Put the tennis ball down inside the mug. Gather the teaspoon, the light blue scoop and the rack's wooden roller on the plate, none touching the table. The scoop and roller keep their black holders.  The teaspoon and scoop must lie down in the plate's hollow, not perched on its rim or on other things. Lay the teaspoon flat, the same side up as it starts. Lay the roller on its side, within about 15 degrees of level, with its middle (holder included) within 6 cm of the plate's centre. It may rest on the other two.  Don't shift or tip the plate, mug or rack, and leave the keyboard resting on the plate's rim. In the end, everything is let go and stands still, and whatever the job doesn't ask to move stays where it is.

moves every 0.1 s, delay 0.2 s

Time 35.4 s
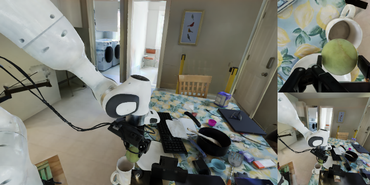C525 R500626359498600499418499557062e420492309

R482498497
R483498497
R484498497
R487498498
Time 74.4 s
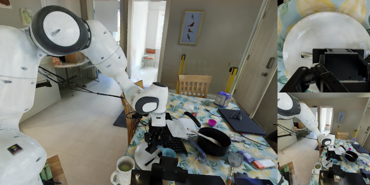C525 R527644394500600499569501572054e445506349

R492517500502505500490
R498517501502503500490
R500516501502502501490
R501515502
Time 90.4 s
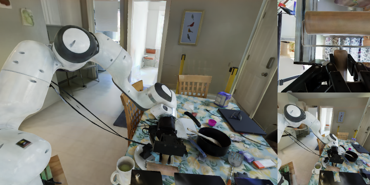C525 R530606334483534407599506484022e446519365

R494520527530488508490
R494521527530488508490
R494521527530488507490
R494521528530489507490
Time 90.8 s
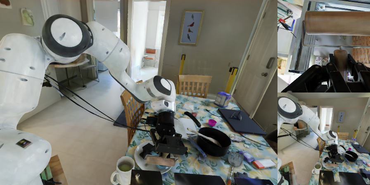C525 R532610343489555417599516497022e444512358

R494520528531489507490
R494519529531489507490
R494518530530489507490
R494517530530489507490
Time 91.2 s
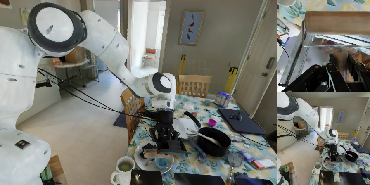C525 R532616352491576436596523515022e443506349

R494517531529489507490
R494517531529489506490
R494516531529489506490
R494516531529490506490
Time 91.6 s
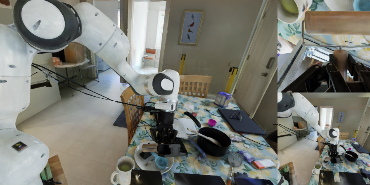C525 R533621360490590457592525531022e444503343

R494515531529490506490
R495514531528490506490
R496514531528490505490
R497514530527490505490
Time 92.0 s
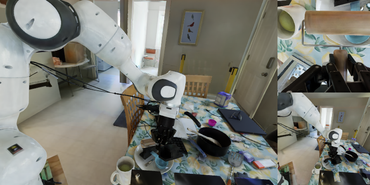C525 R532625368486597478586523545022e445502340

R498515529526491504490
R499520526524492504490
R500524525522492504490
R501533520517494503490
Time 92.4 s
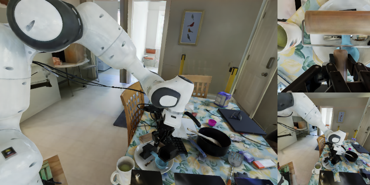C525 R531629378478597507578514561022e448503339

R503537515513496501490
R505534512508498500490
R505531508505499499490
R505526506
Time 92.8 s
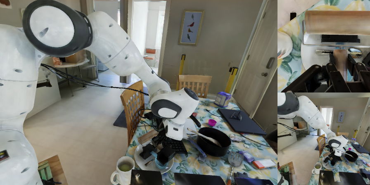C525 R530636382473594520574507567022e453506340

R505521504
R505518503
R505515502
R505512502
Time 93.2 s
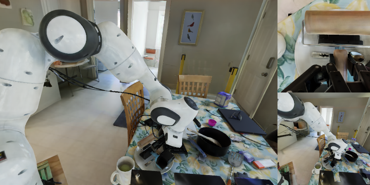C525 R530644383472593522572506569022e456509343

R504511502
R504511502500503499490
R503512502500503499490
R504511502
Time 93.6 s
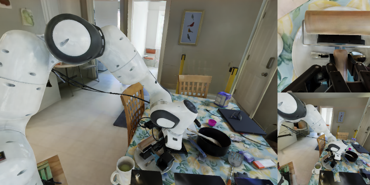C525 R530647383472593522572505569022e458511345

R504509501
R504506501
R504504502
R503503501
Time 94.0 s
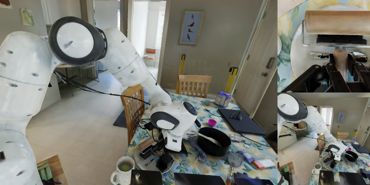C525 R530649384472593522572506569022e459512346

R503503501
R502503501
R500503500
R499502500
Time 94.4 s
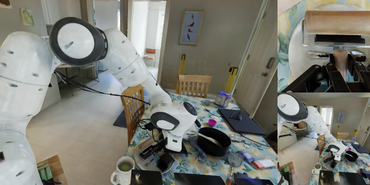C525 R531649384473594522573505568022e459512345

R498502499
R497502499
R497502499
R497501499
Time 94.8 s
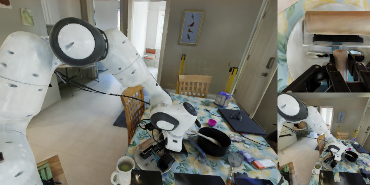C525 R532649384473594523573504568022e459512345

R497501499
R497501498
R498500499
hold
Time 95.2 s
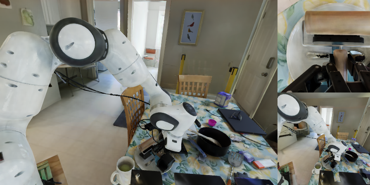C525 R531650384474594523574504567022e459512345

hold
R499500499500500500523
R499500499500500500523
R499500499500500500523
R500499500500500499516
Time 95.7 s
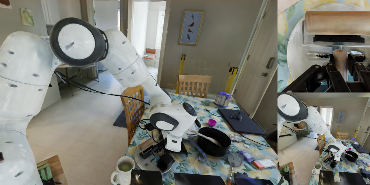C525 R531650384473594523574505567026e459512345

R502497501500499499507
R502497502
R502497502
R502497502
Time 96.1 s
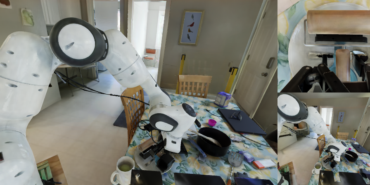C525 R531650384473594523574505567046e459512345

R501497501
R501498501
R501498500
hold
R504488496
R506477494
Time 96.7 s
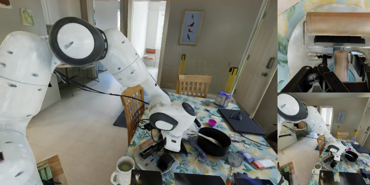C525 R531650384474594523574504567046e459511345

R506455493
R502436494
R498425496
R494422497500501503500
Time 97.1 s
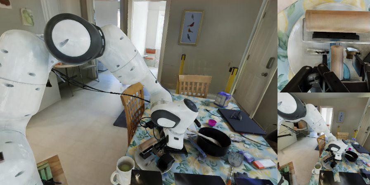C525 R534644383476594522573503568046e457509343

R492436497499501503500
R491452496499501503500
R492474496498501503500
R493490496498501503500
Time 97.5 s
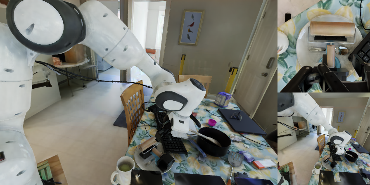C525 R535620384476594524573501568046e450502334

R494499496497501503500
R494503496497500504500
R494503496497500504500
R495502496498500503500
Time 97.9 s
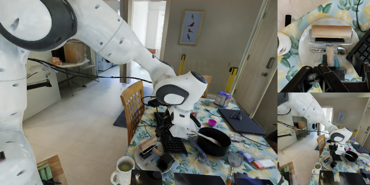C525 R534617384476594524574501568046e448500332

R498502496498500502500
R499502498
hold
hold
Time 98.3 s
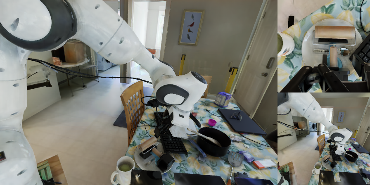C525 R533617383474594523574504568046e448501332

R502500501
R502499501
R502499500
hold
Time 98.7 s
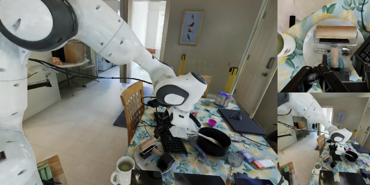C525 R533618383474594522573505568046e448501333

hold
hold
hold
hold
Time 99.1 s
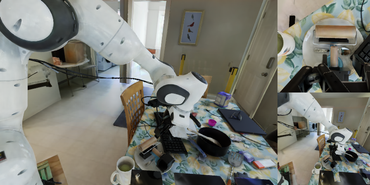C525 R533618383474594522573505568046e448501333

hold
hold
hold
hold
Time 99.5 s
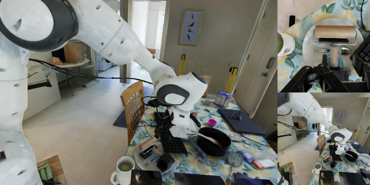C525 R533618383474594522573505568046e448501333

hold
hold
hold
hold
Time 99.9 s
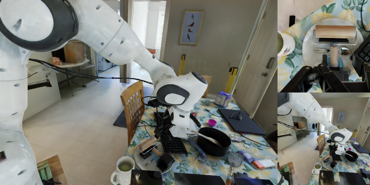C525 R533618383474594522573505568046e448501333

hold
hold
hold
hold
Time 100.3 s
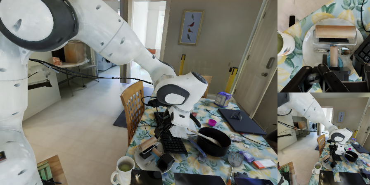C525 R533618383474594522573505568046e448501333

done
